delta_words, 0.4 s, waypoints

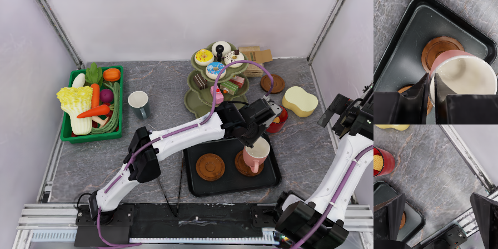R 435 687 367, 39 75 53, 80 1 -60, 92. L 183 792 395, 46 83 33, 63 -4 -78, 6. Camera 940, -4 86 50, 100 5 0

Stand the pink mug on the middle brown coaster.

R left 1 away 1 tipaway 0 close 1 L right 1 up 6 away 5 tipaway 3 ccw 1 close 6
